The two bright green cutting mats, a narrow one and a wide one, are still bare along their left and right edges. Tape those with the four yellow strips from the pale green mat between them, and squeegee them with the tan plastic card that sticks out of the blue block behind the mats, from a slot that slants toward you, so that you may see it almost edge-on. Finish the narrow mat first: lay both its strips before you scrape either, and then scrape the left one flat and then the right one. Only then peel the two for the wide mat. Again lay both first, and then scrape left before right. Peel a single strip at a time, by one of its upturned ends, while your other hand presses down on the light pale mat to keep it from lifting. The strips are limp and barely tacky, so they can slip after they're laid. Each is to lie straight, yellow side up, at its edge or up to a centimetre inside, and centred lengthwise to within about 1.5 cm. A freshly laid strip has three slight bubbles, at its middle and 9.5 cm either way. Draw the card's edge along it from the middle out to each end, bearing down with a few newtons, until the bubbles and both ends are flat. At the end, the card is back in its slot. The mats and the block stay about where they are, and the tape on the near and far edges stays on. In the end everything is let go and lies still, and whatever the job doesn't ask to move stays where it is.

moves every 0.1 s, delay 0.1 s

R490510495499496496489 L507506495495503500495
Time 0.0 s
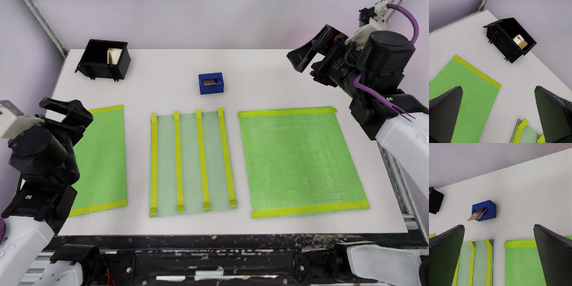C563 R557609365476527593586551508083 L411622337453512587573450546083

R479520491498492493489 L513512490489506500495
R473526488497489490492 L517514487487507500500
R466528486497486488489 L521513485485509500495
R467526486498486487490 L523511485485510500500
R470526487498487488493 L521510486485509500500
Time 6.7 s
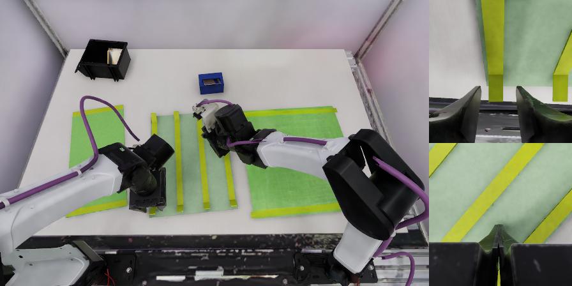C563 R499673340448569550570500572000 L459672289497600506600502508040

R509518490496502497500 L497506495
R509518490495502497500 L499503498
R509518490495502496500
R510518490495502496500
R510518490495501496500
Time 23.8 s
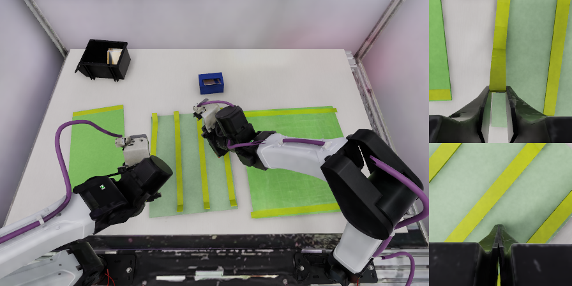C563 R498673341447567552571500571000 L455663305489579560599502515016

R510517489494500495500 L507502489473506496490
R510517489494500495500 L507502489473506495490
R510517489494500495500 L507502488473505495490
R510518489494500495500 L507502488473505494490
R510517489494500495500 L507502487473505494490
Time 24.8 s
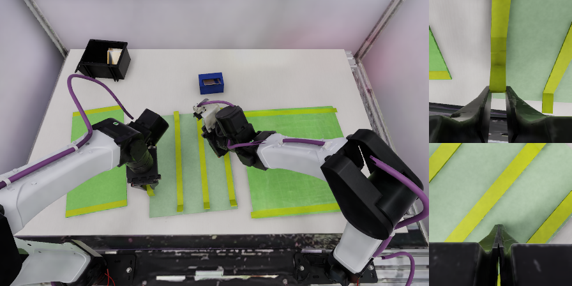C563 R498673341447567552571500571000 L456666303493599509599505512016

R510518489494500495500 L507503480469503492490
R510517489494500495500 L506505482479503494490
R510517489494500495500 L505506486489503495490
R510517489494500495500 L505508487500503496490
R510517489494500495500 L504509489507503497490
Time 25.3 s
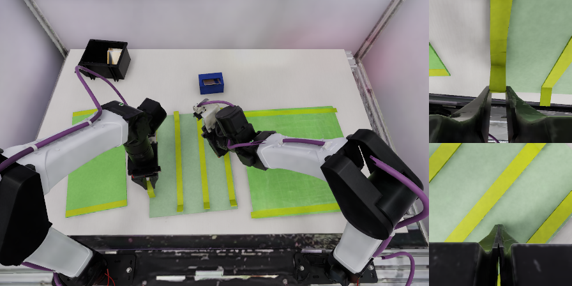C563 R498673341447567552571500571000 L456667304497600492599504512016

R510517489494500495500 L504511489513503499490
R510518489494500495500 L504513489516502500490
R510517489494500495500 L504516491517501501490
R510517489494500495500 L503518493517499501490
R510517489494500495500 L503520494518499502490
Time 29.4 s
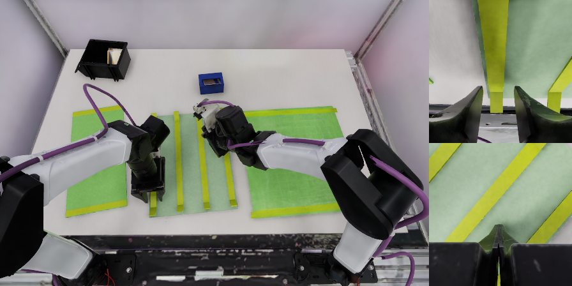C563 R498673341447567552571500571000 L458674296500600491600501509036

R510517489494500495500 L499499485512499502500
R510518489494500495500 L500498485513498502500
R510517489494500495500 L499500490512497502500
R510517489494500495500 L499502496508496502500
R510517489494500495500 L498504496507496503500
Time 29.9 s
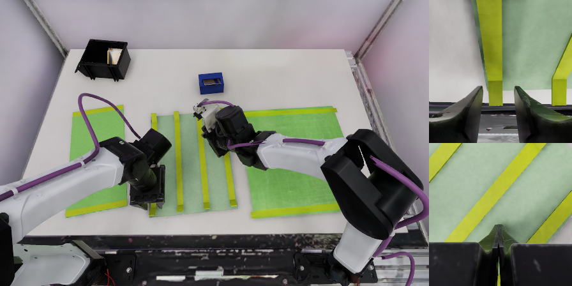C563 R498673341447567552571500571000 L458673291500600503600500506036

R510517489494500495500 L498503496507497503500
R510517489494500495500 L498503493509497503500
R510517489494500495500 L498501492509497502500
R510517489494500495500 L498502496507497502500
R510517489494500495500 L497503499505497502500
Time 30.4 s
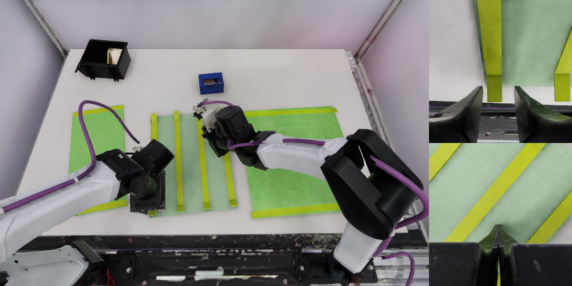C563 R498673341447567552571500571000 L459672288499599510600501506036

R510517489494500495500 L497504502503497502500
R510517489494500495500 L496504501502497502500
R510517489494500495500 L496504500502498502500
R510518489494500495500 L497504500502498501500
R510517489494500495500 L497503500
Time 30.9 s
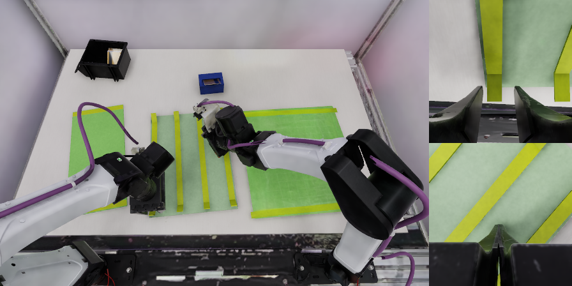C563 R498673341447567552571500571000 L459673288498599512600501508036

R510517489494500495500 L499501501
R510517489494500495500 L500500501
R510517489494500495500
R510517489494500495500
R510517489494500495500
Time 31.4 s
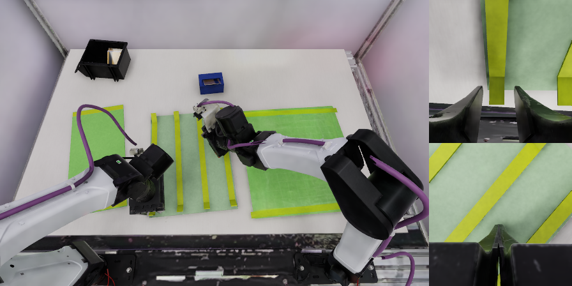C563 R498673341447567552571500571000 L458673288497599514600501509036

R510517489494500495500
R510517489494500495500
R510517489494500495500 L500500500499500500470
R510517489494500495500 L500500500499500500470
R510517489494500495500 L500500500500500500480
R510517489494500495500 L500500500500500500491
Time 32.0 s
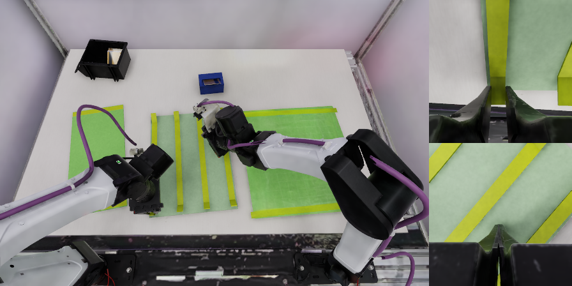C563 R498673341447567552571500571000 L458673288497599514600501509016

R510517489494500495500 L500500500500500500491
R510517489494500495500 L500500500500500500491
R510517489494500495500 L500495500
R510518489494500495500 L500490500
R510517489494500495500 L500481503502500501490
R510517489494500495500 L500471506505500501490
R510517489494500495500 L500456516512500501490
R510518489494500494500 L498446523518500502490
R510517489494500495500 L496439533522499503490
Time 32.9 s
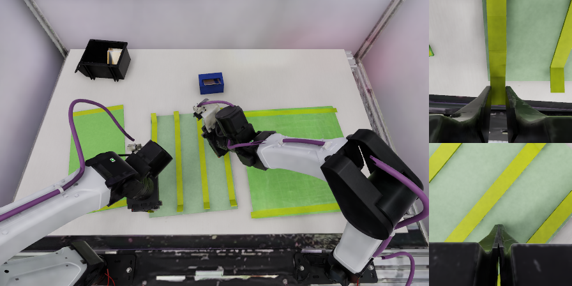C563 R498673341447567552571500571000 L458666290498598520600500509016

R510517489494500495500 L493438538524499504490
R510517489494500495500 L490440544523499506490
R510518489494500494500 L488441548523499507490
R510517489494500495500 L488440553524500507490
R510517489494500495500 L487440556525500507490
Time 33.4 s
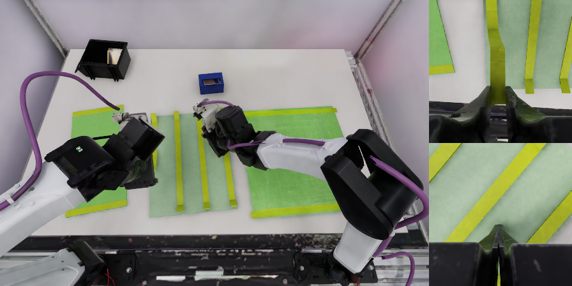C563 R498673341447567552571500571000 L459644305498588547600498509016

R510517489494500495500 L487440557525500507490
R510517489494500495500 L490439560526500506490
R510517489494500495500 L493440565525500505490
R510518489494500495500 L494441569525500505490
R510517489494500495500 L494442572524500504490
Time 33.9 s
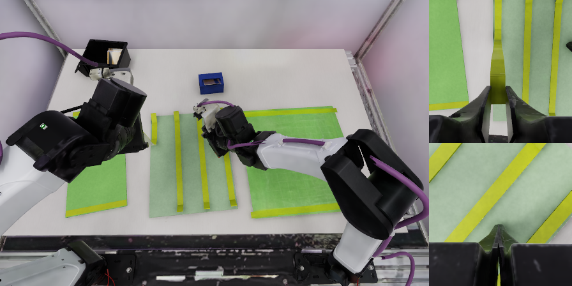C563 R498673341447567552571500571000 L456626321494574567600499510016

R510517489494500495500 L494442573523501504490
R510517489494500495500 L497450557520501502490
R510517489494500495500 L496447546518501501490
R510517489494500495500 L495452535514501501490
R510517489494500495500 L487451532510500501490
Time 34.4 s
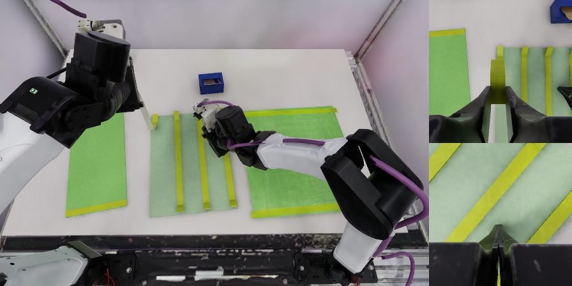C563 R498673341447567552571500571000 L453610342492559580600501510016

R510518489494500495500 L480450530509499501490
R510518489494500495500 L472464523506500501490
R510517489494500495500 L466480517503501501490
R510517489494500495500 L462493515
R510517489494500495500 L460494515501502501490
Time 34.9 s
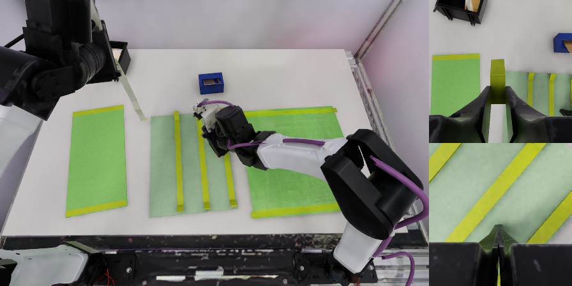C563 R498673341447567552571500571000 L443598351487553584599500515016

R510518489494500495500 L468493513502503501490
R510517489494500495500 L469491514503504500490
R510518489494500494500 L468489515504504500490
R510517489494500495500 L463488518505504500490
R510517489494500495500 L473487517505504500490
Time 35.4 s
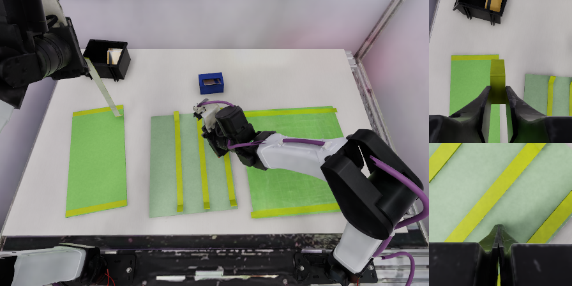C563 R498673341447567552571500571000 L426599353484556582598501518016

R510518489494500494500 L474486520506505500490
R510518489494500495500 L473485522506505500490
R510517489494500495500 L465484524507504500490
R510517489494500495500 L468482522508503501490
R510517489494500495500 L469482522508504501490
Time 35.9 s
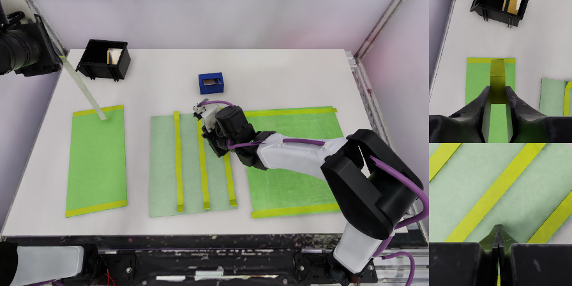C563 R498673341447567552571500571000 L412600356482557580598501521016

R510517489494500495500 L469481523508505501490
R510517489494500495500 L467480524508504501490
R510518489494500494500 L464481523508503502490
R510517489494500495500 L470483521508504502490
R510517489494500495500 L476483520508505502490
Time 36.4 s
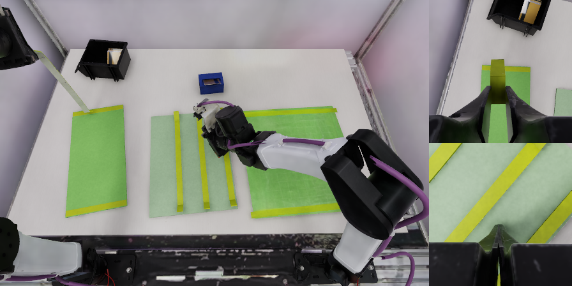C563 R498673341447567552571500571000 L398600360481557580597500523016

R510517489494500495500 L483482517508505502490
R510517489494500495500 L485481517508504502490
R510517489494500495500 L487481516508504502490
R510518489494500494500 L486482516507504502490
R510517489494500495500 L486484515507503502490
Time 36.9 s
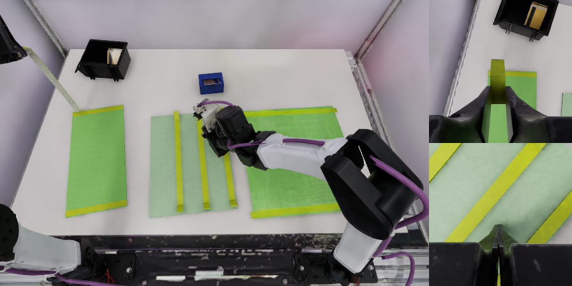C563 R498673341447567552571500571000 L392599362482556581597499522016

R510517489494500495500 L488485514506503502490
R510517489494500495500 L489487512506503502490
R510517489494500495500 L489485512506503502490
R510517489494500495500 L488486511506503502490
R510517489494500494500 L491486511506503502490
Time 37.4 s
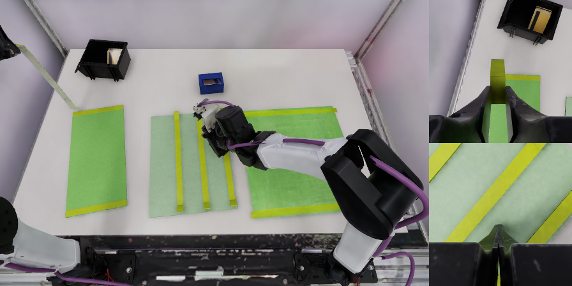C563 R498673341447567552571500571000 L388599364481555581597499523016

R510517489494500495500 L494487510505504502490
R510517489494500495500 L497487510505504502490
R510517489494500495500 L497487510505504502490
R510517489494500495500 L497488508505503502490
R510518489494500494500 L497489508505503502490
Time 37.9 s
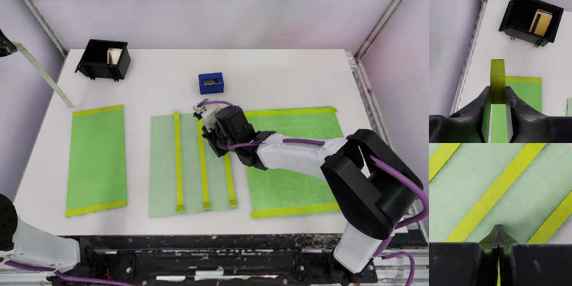C563 R498673341447567552571500571000 L387598365482555582597499522016

R510517489494500495500 L497490507504502502490
R510517489494500495500 L497491506504502502490
R510517489494500495500 L498493505503501502490
R510517489494500495500 L499496503
R510518489494500494500 L500498502
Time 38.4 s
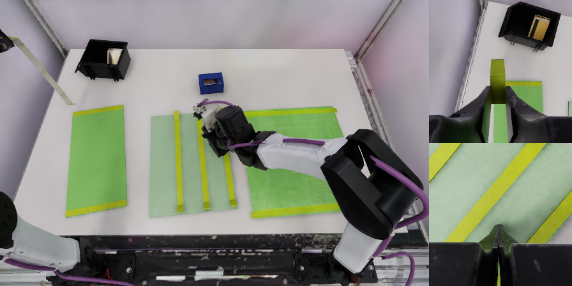C563 R498673341447567552571500571000 L386596366483552584598500520016

R510517489494500495500
R510517489494500495500
R510517489494500495500
R510517489494500495500
R510517489494500494500
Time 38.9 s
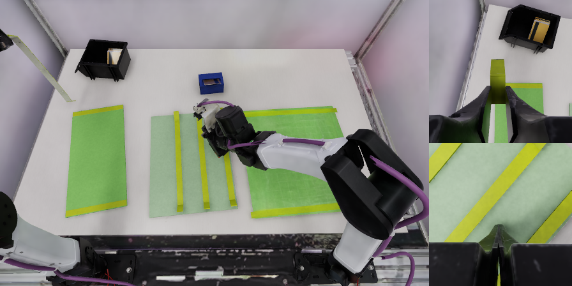C563 R498673341447567552571500571000 L386595367483551584598500520016

R510517489494500495500 L500509500
R510517489494500495500 L499518500
R510517489494500495500 L499526496
R510517489494500495500 L501530490
R510517489494500494500 L504519477500500500490
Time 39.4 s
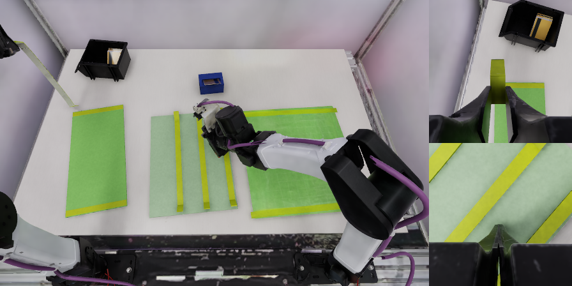C563 R498673341447567552571500571000 L386603368484554583598500520016

R510518489494500494500 L506506467502500501490
R510517489494500495500 L506502459501500501490
R510517489494500495500 L507505455500500501490
R510517489494500495500 L507508464
R510517489494500495500 L507518465497501499490
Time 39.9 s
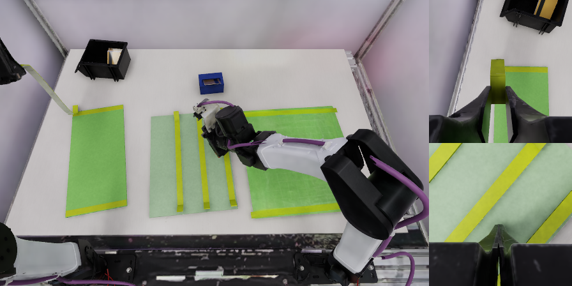C563 R498673341447567552571500571000 L387609356483555581598500521016

R510517489494500495500 L508524465496501499490
R510518489494500494500 L507527463495501498490
R510518489494500494500 L508528461495501498490
R510517489494500495500 L508527461495501499490
R510517489494500495500 L510532460495501499490
